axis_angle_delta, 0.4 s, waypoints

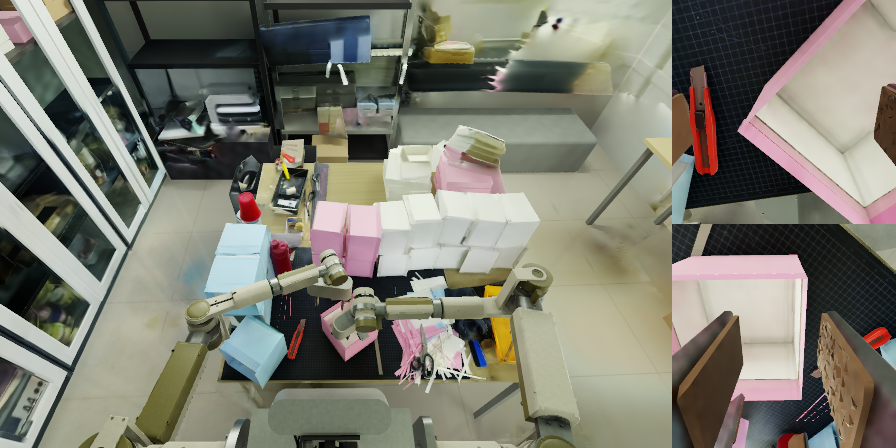R 395 -58 241, 10 7 -99, -57 82 0, 34. L 525 13 178, 1 -1 -100, -16 -99 0, 84. Camera -59 -9 1301, 65 0 -76, 0 -100 0

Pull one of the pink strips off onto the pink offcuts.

right rotation: 0.00 -0.96 0.28 0.4; gripper: 3.3
left position: -2.7 2.2 -9.9; rotation: 0.33 0.56 0.76 0.9
